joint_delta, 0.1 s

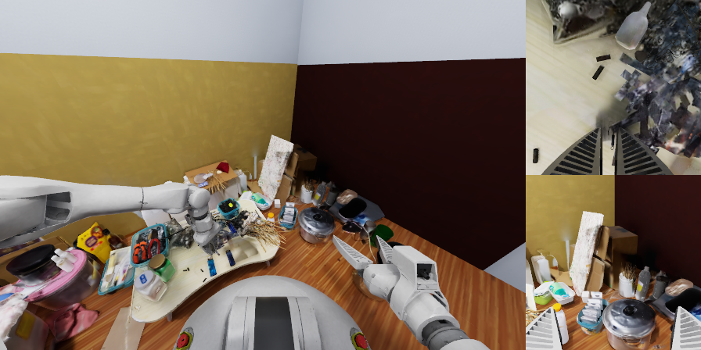R joints -128 4 8 -164 5 -16 6, 336 -262 271, 94 -1 -34, -1 -100 1, 119. L joints -26 59 109 -101 -173 -14 60, 454 258 16, 1 -1 -100, 85 -53 1, 15. Base. Camera 36 24 706, 84 0 -55, 0 -100 0

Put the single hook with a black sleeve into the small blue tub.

L501500497500502500500501 B500500500
